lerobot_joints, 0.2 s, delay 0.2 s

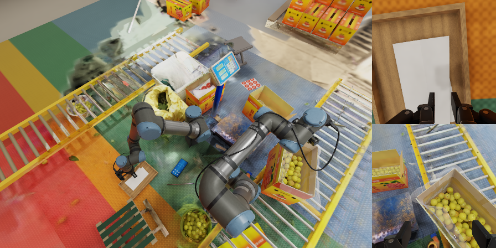R joints -73 -55 -111 -78 84 15, 374 -287 686, 48 1 -88, 0 -100 0, 87. L joints 265 -39 109 -157 -90 -25, -570 151 63, 1 0 -100, -32 95 0, 27. Camera -381 -426 1534, 23 47 -85, 90 -44 0
{"right_j1.pos": -72.6, "right_j2.pos": -54.6, "right_j3.pos": -110.6, "right_j4.pos": -78.4, "right_j5.pos": 83.5, "right_j6.pos": 15.1, "right_grip.pos": 99, "left_j1.pos": 264.6, "left_j2.pos": -39.3, "left_j3.pos": 108.7, "left_j4.pos": -157.5, "left_j5.pos": -89.9, "left_j6.pos": -24.5, "left_grip.pos": 30}

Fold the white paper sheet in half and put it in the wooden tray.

{"right_j1.pos": -72.6, "right_j2.pos": -54.6, "right_j3.pos": -110.6, "right_j4.pos": -78.4, "right_j5.pos": 83.5, "right_j6.pos": 15.1, "right_grip.pos": 99, "left_j1.pos": 264.0, "left_j2.pos": -49.6, "left_j3.pos": 112.9, "left_j4.pos": -151.3, "left_j5.pos": -89.9, "left_j6.pos": -25.2, "left_grip.pos": 30}
